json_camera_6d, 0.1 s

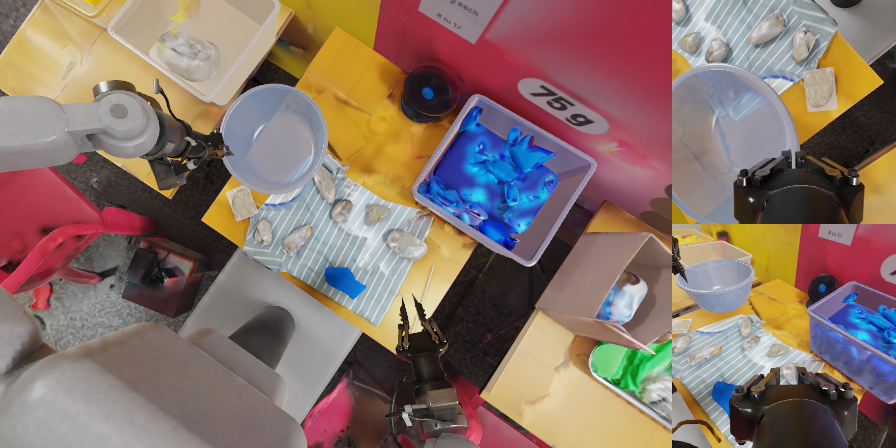R 141 145 773, -11 -73 68, 98 -21 -7, 18. L -230 -152 864, 27 -2 96, -92 29 27, 4. Camera 972, 0 -6 -100
{"right": {"position": [0.141, 0.145, 0.773], "rotation": [-0.190, -0.651, -0.735, 0.975, -0.211, -0.065], "gripper": 0.018}, "left": {"position": [-0.230, -0.152, 0.864], "rotation": [0.283, 0.957, -0.062, -0.919, 0.289, 0.268], "gripper": 0.004}}

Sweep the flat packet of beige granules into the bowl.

{"right": {"position": [0.121, 0.131, 0.783], "rotation": [-0.269, -0.638, -0.721, 0.945, -0.318, -0.071], "gripper": 0.018}, "left": {"position": [-0.262, -0.132, 0.863], "rotation": [0.242, 0.968, -0.068, -0.932, 0.251, 0.261], "gripper": 0.000}}
